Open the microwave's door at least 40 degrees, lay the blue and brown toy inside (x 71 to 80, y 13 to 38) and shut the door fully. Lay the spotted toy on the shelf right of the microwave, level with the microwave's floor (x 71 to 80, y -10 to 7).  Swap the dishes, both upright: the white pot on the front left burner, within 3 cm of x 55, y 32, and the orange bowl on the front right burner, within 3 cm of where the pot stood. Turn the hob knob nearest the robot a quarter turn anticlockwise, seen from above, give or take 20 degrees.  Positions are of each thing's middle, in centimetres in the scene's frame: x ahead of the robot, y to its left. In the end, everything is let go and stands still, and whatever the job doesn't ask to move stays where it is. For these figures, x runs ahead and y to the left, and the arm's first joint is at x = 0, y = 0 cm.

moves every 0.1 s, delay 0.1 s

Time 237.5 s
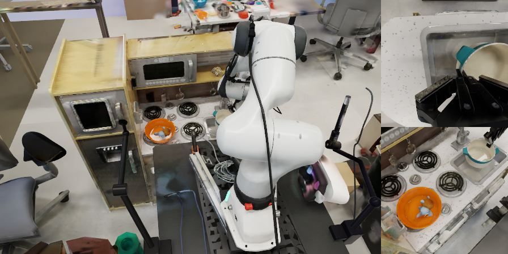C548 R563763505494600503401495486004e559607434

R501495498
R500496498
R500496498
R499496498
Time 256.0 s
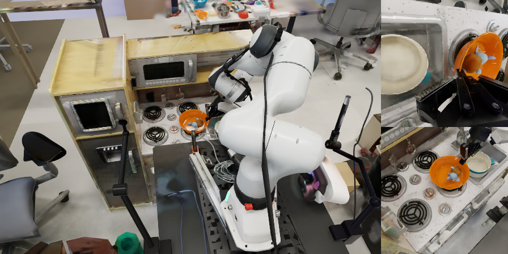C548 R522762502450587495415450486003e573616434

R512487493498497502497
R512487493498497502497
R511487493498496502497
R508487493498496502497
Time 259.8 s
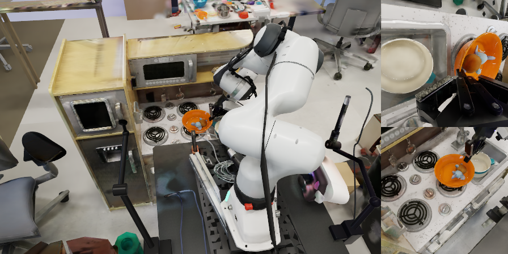C548 R526761500449586492416448485003e575615433

R502512502
R502512502
R503512501
R503510501
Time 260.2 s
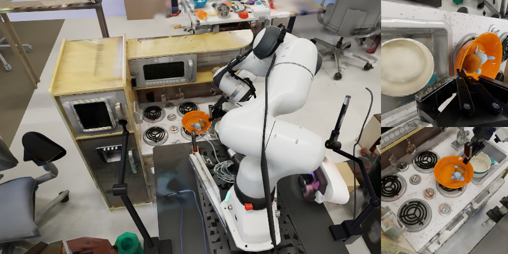C548 R526763500448585492416448486003e575617433

R503508500
R503506500
R503506500
R503506500500499499528
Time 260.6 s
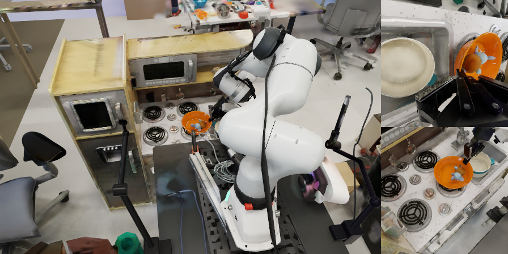C548 R526764501448585492416448485003e575618433

R503506500500499499528
R503506500500500499527
R502504499500500499518
R501502499500500500509
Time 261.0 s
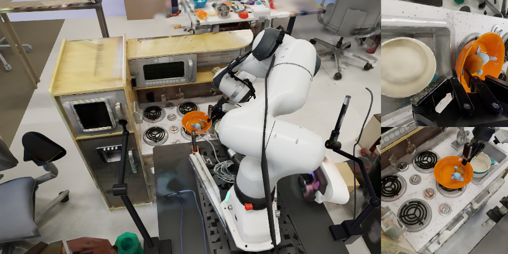C548 R526765501449586492416448485026e575619433

hold
hold
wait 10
R509482502
R517466504
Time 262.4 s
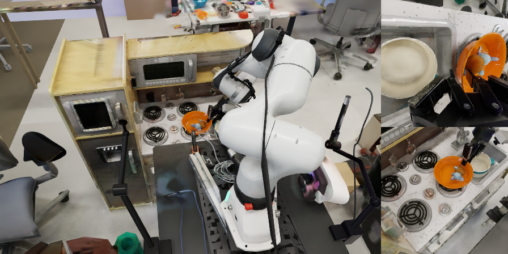C548 R526765501449586492416448485031e575619433

R510458499499507496500
R498454490497513493500
R479462479494520490500
R467472472492523487500
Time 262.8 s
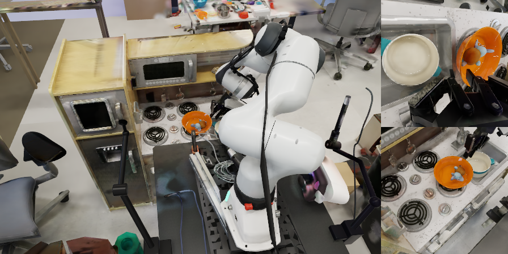C548 R530758503451587496413451491031e574612432

R462481468491525486500
R464486468490526485500
R468487469490526485500
R471486471490527486500
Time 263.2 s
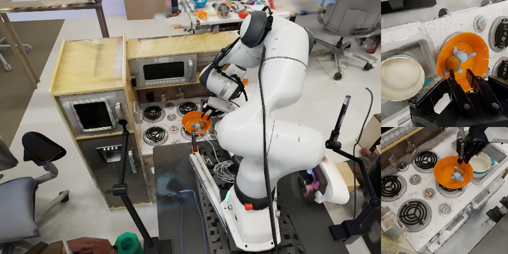C548 R517754496461592499409462514031e562602432

R471486473491527487500
R470486474492528488500
R469488473492528488500
R468490473492529489500
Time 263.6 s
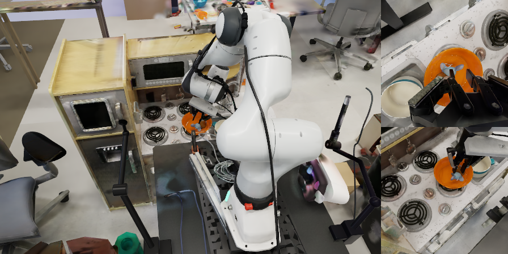C548 R507753490472596499412475539031e543596431

R467491473493529489500
R466492473494530490500
R466493473494530490495
R466494473494530491495
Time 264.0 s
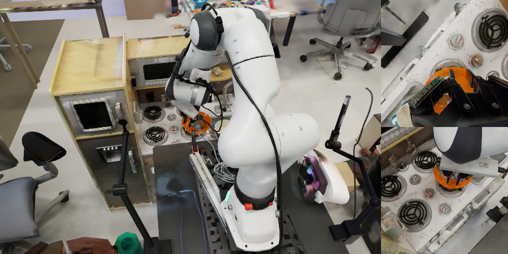C548 R495752483482598499423487563030e525593426

R467501473493529492495
R467508473491529493500
R478522479492522495500
R488532488494515497500
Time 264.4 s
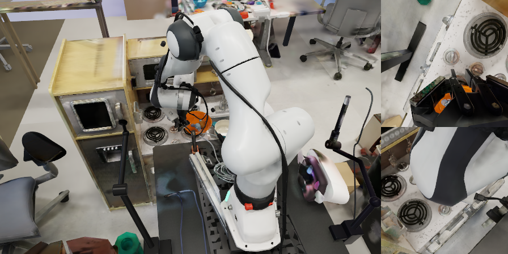C548 R484753475490599498441495581025e511594419

R496535495496509498500
R501537499496507499500
R501533501497505500500
R498529502498505501500
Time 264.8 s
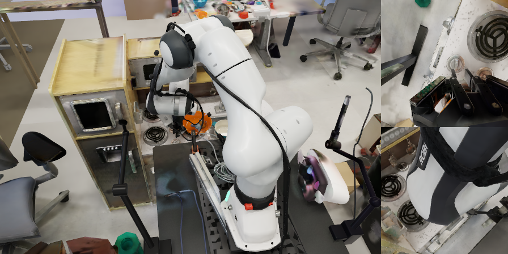C548 R483761473492600496447499585025e506599419

R497525502499504501500
R495519501499504501500
R494516501499504502500
R494514500499504502500
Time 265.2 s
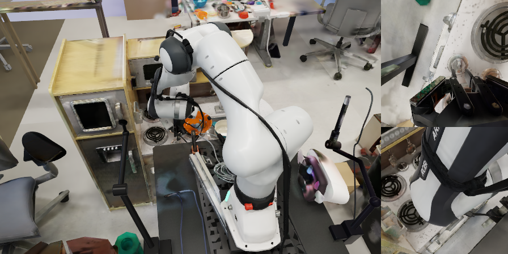C548 R484766473493600495447500585025e505605421

R494514500499504502500
R494514500499503502500
R494514499499503502500
R494514499499503502500
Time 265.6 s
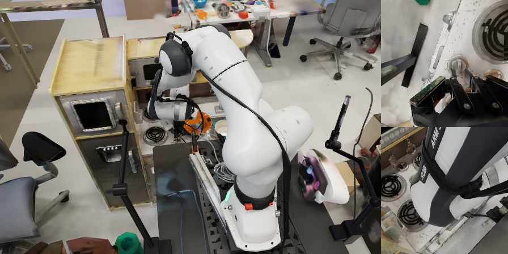C548 R484769473493600495448501585025e505607421

R494511499500503502500
R494509499500503502500
R494507499499503502500
R494506499499503502500
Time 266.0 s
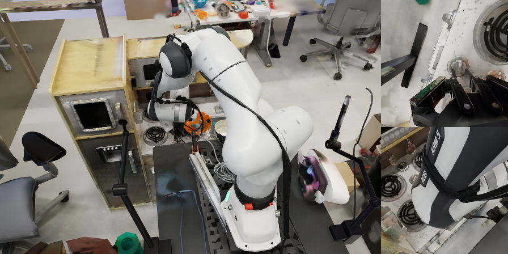C548 R484771473493600495448500585025e505609422

R494505499499503502500
R495505498499503502500
R496504498499503501500
R498503499
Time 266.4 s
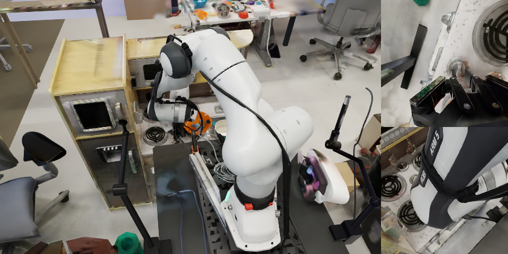C548 R483771473492600495448500586025e505609422

R498502500
hold
hold
hold
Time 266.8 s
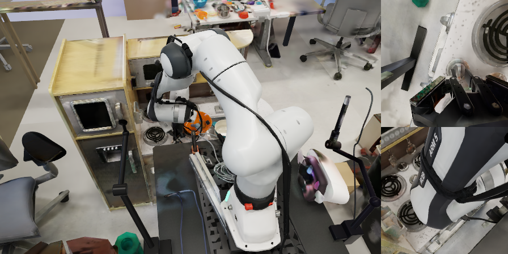C548 R482772473491599495450500587025e505610423

R501499500500495500495
R501499499500490500495
R501499499500482500492
R501498499500476499500
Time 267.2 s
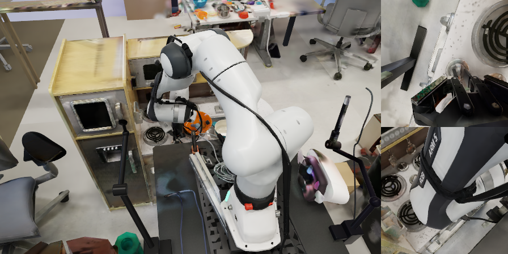C548 R482772473492599495448500585019e506610423

R502499499500472499492
R502499499499470499500
R503499499499470499500
R502498500499469499500
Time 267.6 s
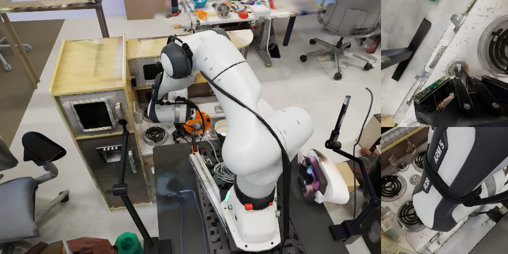C548 R482772473494600494429500571012e506610423

R502498500499469499500
R502498500499469499500
R502498500498469499500
R502498500498469499500
